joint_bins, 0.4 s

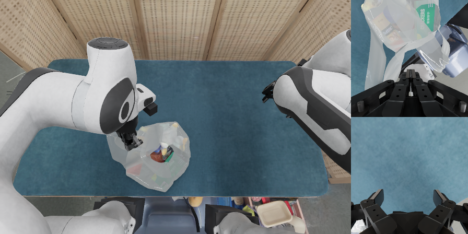R joints 9 -18 -17 -141 -6 124 -16, 434 -322 275, 1 0 -100, -55 -83 -1, 85. L joints 5 -35 -18 -148 -11 92 -9, 252 164 304, -37 3 -93, -62 -76 22, 2. Camera 139 16 881, 35 2 -94, 8 -100 1

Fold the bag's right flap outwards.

128 128 128 128 128 128 128 255 127 122 103 118 106 152 68 0
